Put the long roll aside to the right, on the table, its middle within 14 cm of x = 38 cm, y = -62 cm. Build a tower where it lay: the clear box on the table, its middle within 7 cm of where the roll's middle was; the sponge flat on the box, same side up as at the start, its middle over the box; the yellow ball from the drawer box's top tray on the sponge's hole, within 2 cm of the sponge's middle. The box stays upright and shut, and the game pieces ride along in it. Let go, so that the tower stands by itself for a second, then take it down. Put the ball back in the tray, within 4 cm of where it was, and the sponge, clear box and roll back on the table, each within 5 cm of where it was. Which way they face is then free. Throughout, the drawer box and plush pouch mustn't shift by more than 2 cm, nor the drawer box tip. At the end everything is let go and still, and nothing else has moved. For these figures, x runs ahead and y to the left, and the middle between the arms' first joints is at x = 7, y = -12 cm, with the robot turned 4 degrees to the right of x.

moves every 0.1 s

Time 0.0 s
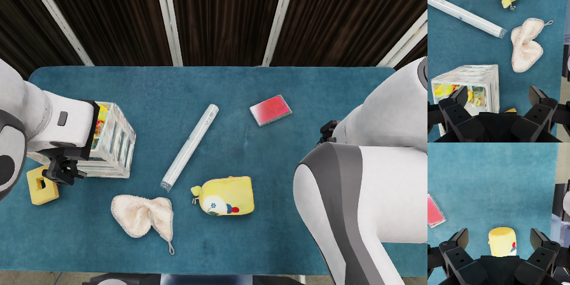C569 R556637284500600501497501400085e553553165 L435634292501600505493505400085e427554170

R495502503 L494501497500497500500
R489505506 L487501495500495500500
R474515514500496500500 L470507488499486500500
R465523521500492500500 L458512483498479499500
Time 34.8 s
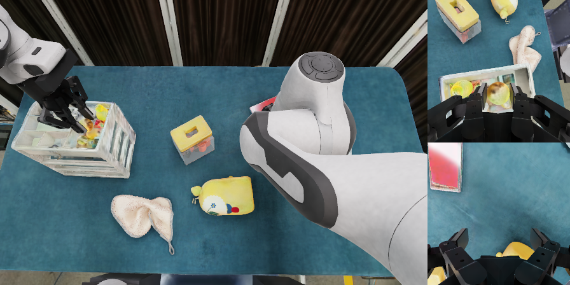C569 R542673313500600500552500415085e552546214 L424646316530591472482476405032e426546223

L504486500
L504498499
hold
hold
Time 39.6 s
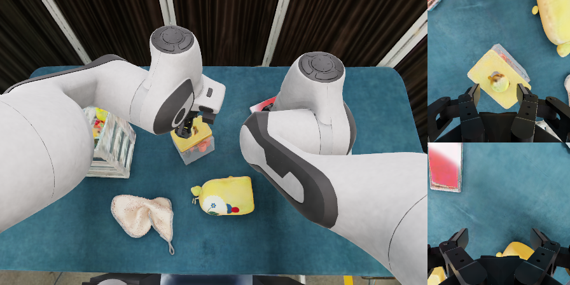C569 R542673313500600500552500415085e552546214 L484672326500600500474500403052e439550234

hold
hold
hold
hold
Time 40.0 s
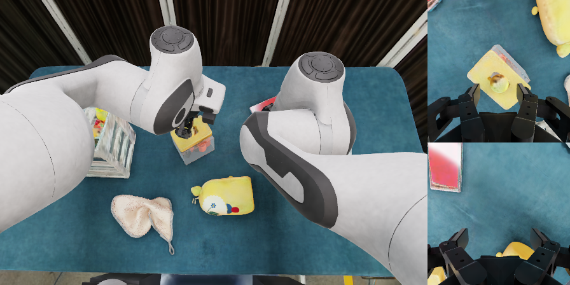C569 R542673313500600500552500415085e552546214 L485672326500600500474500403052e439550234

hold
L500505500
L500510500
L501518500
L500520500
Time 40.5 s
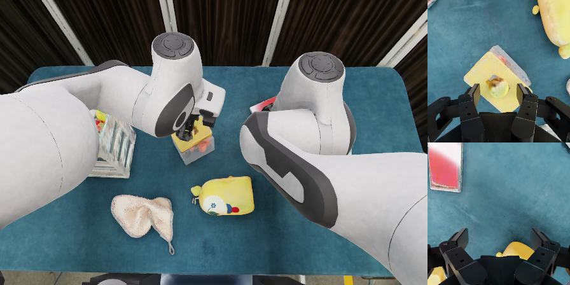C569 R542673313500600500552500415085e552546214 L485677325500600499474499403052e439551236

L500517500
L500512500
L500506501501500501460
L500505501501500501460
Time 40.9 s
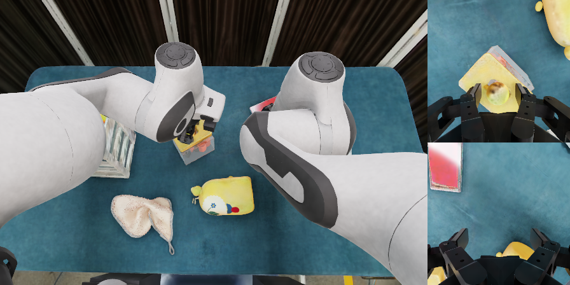C569 R542673313500600500552500415085e552546214 L485681325500600500474500403044e440552239

L500502501501500500460
L499501501500500500461
L499500500500500500469
L500500500500500500469
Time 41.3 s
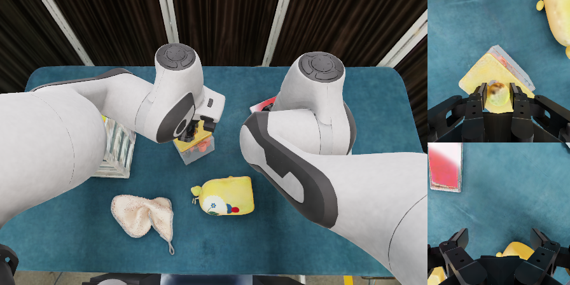C569 R542673313500600500552500415085e552546214 L485682325500600500474500403032e440552239

L500498500500500500469
L500496500
L500489500
L500484500
L493477499
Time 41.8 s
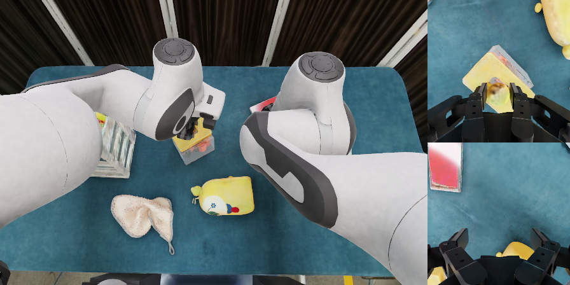C569 R542673313500600500552500415085e552546214 L485677325500600500474500403032e439551236

L486474498
L485479497
L489487497
L497498498
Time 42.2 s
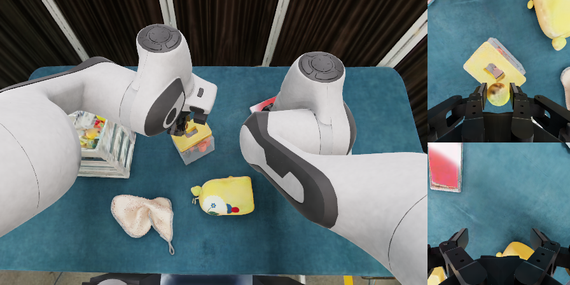C569 R542673313500600500552500415085e552546214 L480670325500600500474500403032e438548230

hold
hold
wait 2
L495495499
L491490499499500499490
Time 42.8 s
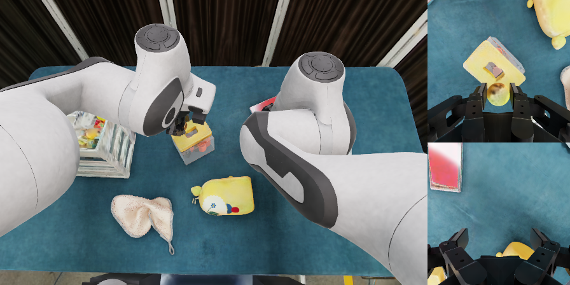C569 R542673313500600500552500415085e552546214 L479669325500600500474500403032e438548229

L478476496496499497490
L468467495494498495490
L456458494491497492490
L451457493488496490490
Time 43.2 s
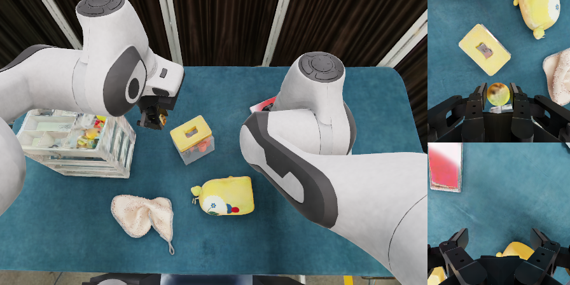C569 R542673313500600500552500415085e552546214 L464655322509599490478493403032e434546221

L445462492487496489490
L442466493487496489490
L440478491489497489490
L439485491490497490490
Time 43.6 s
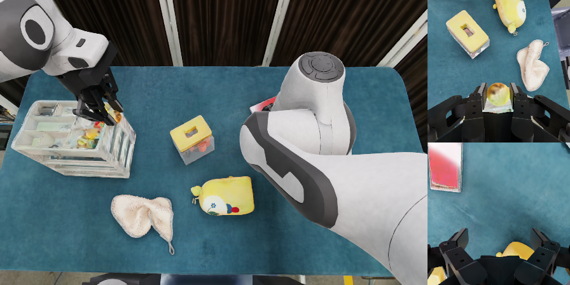C569 R542673313500600500552500415085e552546214 L439643318526593475481479404032e429546220

L447498493494498494490
L456504494497500498490
L477515497
L490523498
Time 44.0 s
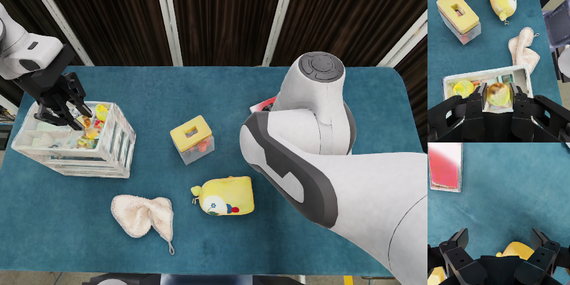C569 R542673313500600500552500415085e552546214 L424646316530591471481476405032e426546224

L499527500
L500524500
L500515500
L500512500
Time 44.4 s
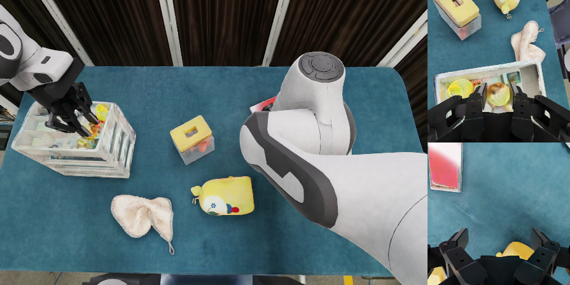C569 R542673313500600500552500415085e552546214 L424654316530591471481476405032e426547227

L500509501500499500516
L500506501500499500516
L500502501500500500516
L500501500500500500509
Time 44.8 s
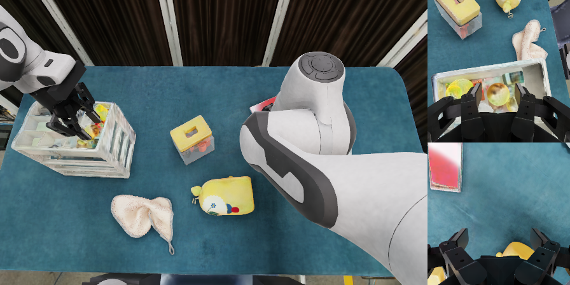C569 R542673313500600500552500415085e552546214 L424656316530591471481476405047e426547228

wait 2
L499499501
L498497501
L497491503
L496487503
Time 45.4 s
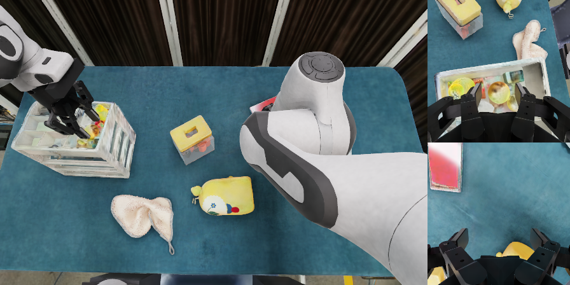C569 R542673313500600500552500415085e552546214 L423655317530591472481477405047e426547227

L493479506
L491475507
L492478506
L494485503
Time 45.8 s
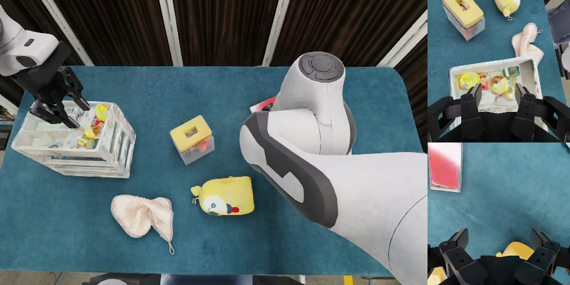C569 R542673313500600500552500415085e552546214 L420646320530591472481477405047e425547227

L497496500
hold
hold
hold
hold
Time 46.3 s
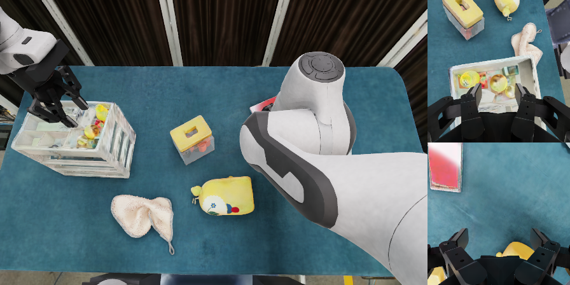C569 R542673313500600500552500415085e552546214 L420645320530591472481476405047e425547227

hold
hold
L506497500500499501537
L512495501500498501537
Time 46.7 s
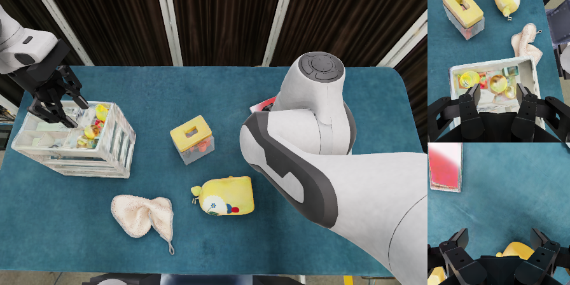C569 R542673313500600500552500415085e552546214 L421645320530591472483476405055e426547227

L529496501502494503534
L542499502503490503525
L557509502505484506516
L562516502505479508508
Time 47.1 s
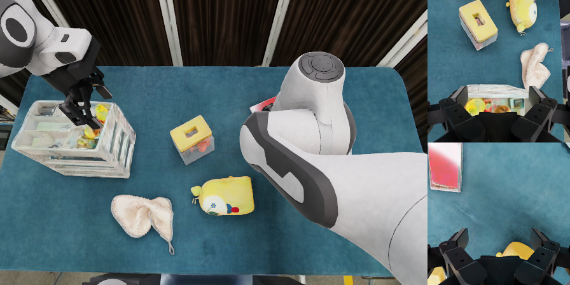C569 R542673313500600500552500415085e552546214 L439645321527594480502479402084e429546221

L559530501505477510500
L555538500504476510500
L549543500503477510500
L549543500502479510500
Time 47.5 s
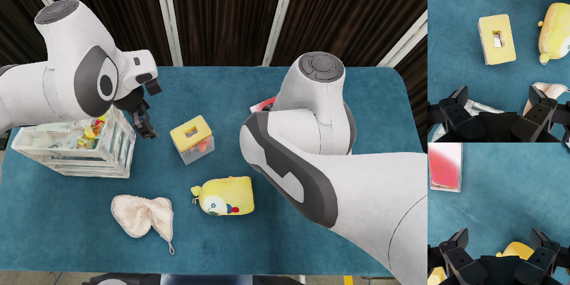C569 R542673313500600500552500415085e552546214 L463661321518598492538486408085e434546221

L543537501501484508500
L536532502501488506500
L520521502500493503500
L512513501
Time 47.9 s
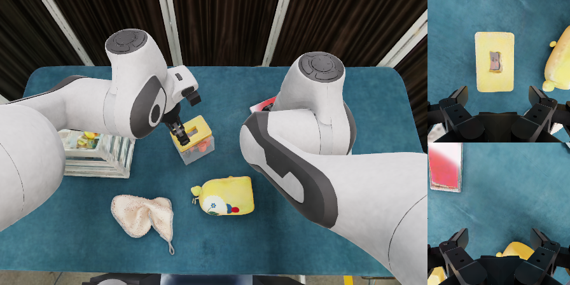C569 R542673313500600500552500415085e552546214 L476672321512599494551489415085e437548229

L504505501
hold
hold
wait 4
L499507500
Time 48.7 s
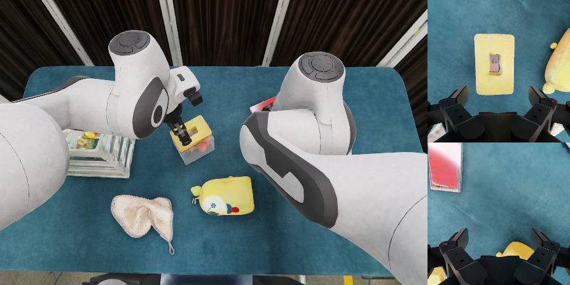C569 R542673313500600500552500415085e552546214 L477673321512599494552489415085e437548230

L499515500
L500527501
L500533501
L500528501
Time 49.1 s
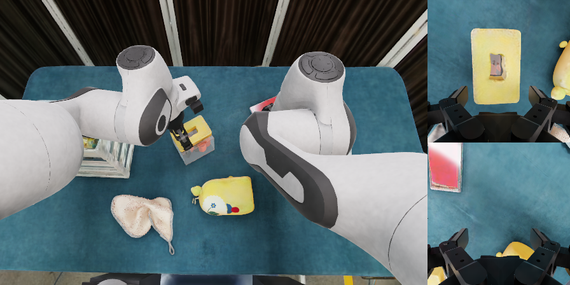C569 R542673313500600500552500415085e552546214 L477684321512599494552489415085e437550236

L499519501
L500508501501500501460
L500505500500500501460
L500503500500500500460
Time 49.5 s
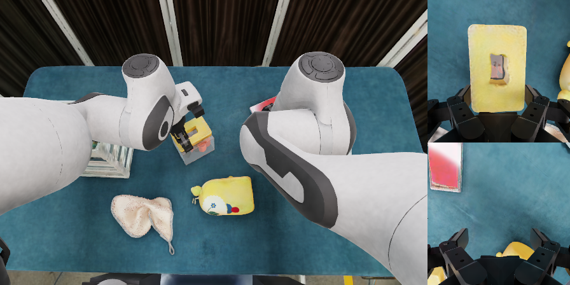C569 R542673313500600500552500415085e552546214 L477688321511599495552490415067e438552240

L499501501500500500460
L499500501500500500460
L500500500500500500460
L500500500500500500460
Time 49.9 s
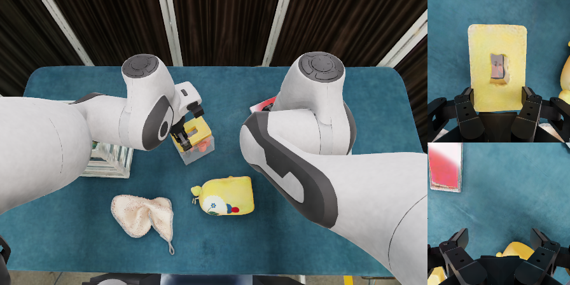C569 R542673313500600500552500415085e552546214 L476688321511599495552490415059e438552240

L500500500500500500460
L500497500
L500494500
L500483500
L500474499
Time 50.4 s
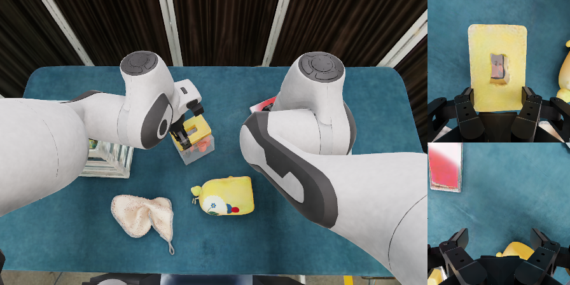C569 R542673313500600500552500415085e552546214 L476684322511599495552490415059e437551236

L496461492
L492456485
L491465484
L493479488
